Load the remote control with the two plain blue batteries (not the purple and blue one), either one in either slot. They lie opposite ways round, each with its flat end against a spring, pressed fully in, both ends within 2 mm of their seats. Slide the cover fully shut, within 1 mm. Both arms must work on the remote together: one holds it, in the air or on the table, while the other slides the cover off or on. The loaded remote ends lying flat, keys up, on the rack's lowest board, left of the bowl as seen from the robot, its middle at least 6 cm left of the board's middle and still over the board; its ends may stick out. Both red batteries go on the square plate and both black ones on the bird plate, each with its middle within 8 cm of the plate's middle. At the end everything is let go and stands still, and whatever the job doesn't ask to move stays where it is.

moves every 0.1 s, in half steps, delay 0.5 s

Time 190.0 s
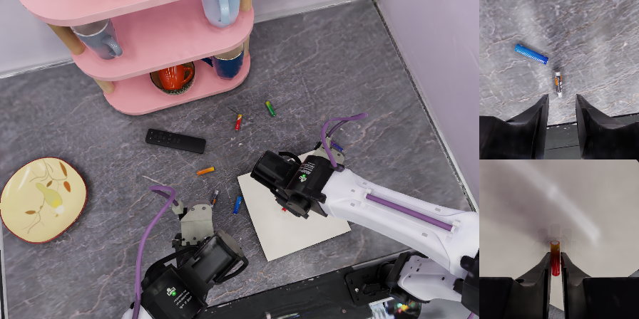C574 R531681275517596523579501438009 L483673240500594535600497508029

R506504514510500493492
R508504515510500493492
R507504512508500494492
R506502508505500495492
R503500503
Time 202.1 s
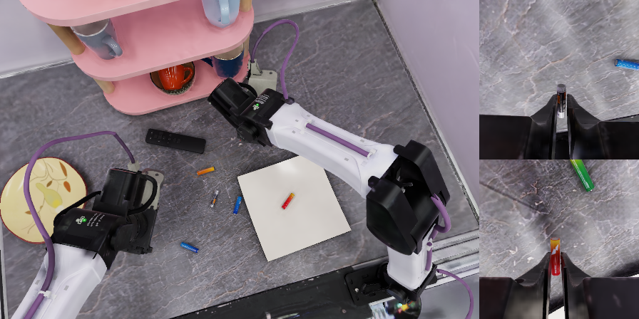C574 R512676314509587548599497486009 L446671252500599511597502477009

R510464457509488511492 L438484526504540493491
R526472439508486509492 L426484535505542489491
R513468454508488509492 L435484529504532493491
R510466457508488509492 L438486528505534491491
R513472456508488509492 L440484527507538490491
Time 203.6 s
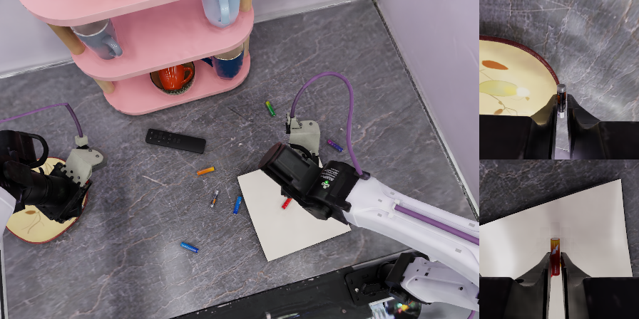C574 R532675284499587550600499503009 L407673269517598510579492440009

R496508484506492508492 L453498518515528492491
R480504503506496510492 L469504514515528492491
R480510505506496508492 L467508520517528490491
R482512503505496505492 L465508519517524492491
R482510503505496505492 L466502517518522495491
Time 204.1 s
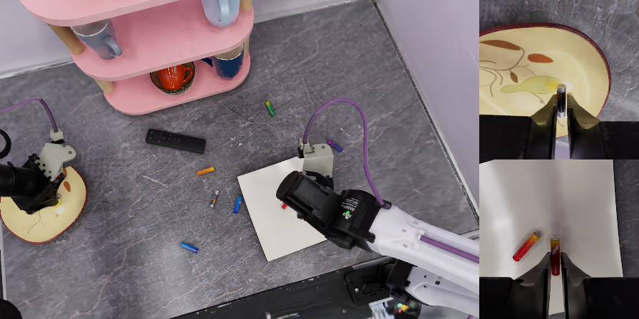C574 R540680274497587549600498509009 L393675274522597513571494429009

R485504502503496505492 L481490517516518496491
R485500500 L489490518515514498491
R490500497 L493492517513510498491
R492500498 L494496513513508498491
R493500496 L495500511511508497491
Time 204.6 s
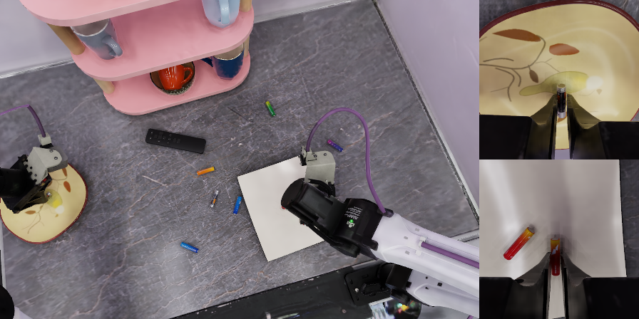C574 R539682275494586551599501510009 L386681275528595514561494421009

R493500496 L496504507511506499491
R495500496 L499508504509506496491
R495500496 L502506501507506496491
L505504497505506495491
L505504497503506497491
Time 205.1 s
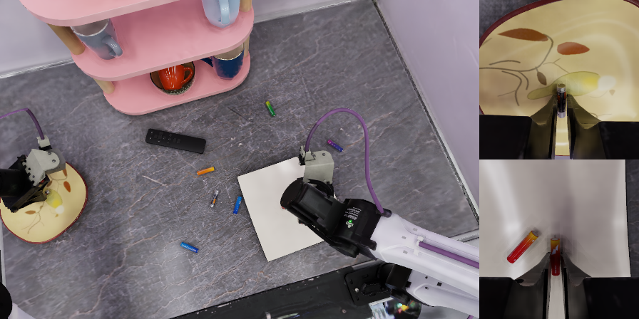C574 R538682275492585551599502511009 L385682277528594517558497419009

L505504497503506497491
L505504497503506497491
L505504497503506497491
L505504497503504497491
L505504497
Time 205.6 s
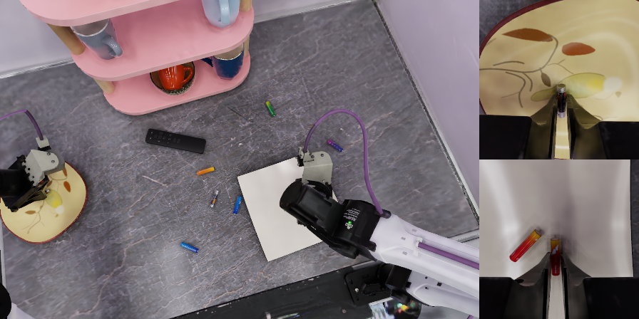C574 R537682274491585552599503512009 L385683277529594518558498419009

L505504497
L505504497
L505504497
L505504497
L505504497
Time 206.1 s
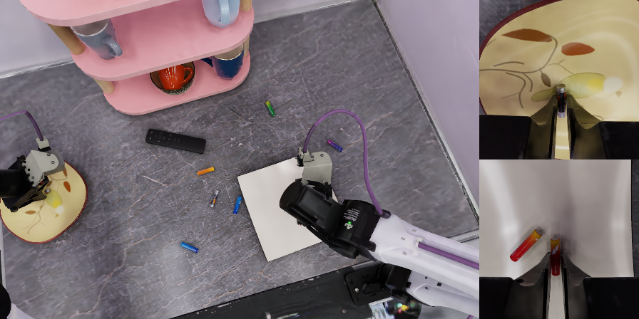C574 R537683274491585552599503512009 L385683278529594519557499418009

L505504497
R500498500501500498514 L505504497501502498514
R500498500501500498512 L505504497501502498512
R500498500501500498511 L505504497501502498511
R506500502 L507504491
R508500502 L509504490
R508500502 L509504490
R506500502 L511478491
R504500501 L515454490495502495500
R506500500 L533432493494498498500
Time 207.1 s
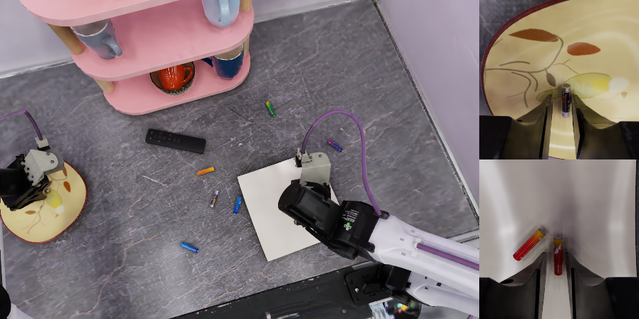C574 R536682274491585552599503513021 L384683279528594520557501418020

R504500499 L552410494492494500500
R504500499 L552408498495492503500
R504498501 L569410499496488507500
L576420497497484510500
L581436492495480511500
L586456489495478511509
L585468495497478512509
L577472499499476512507
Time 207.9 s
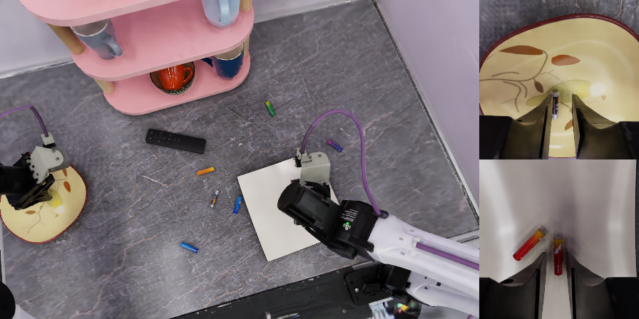C574 R536682274491585551599503513021 L393676279530594516557496418020

L574470502502476513500
L575470507505474512500
L573470506505474512500
L576470509507474510500
L576472509509472511500
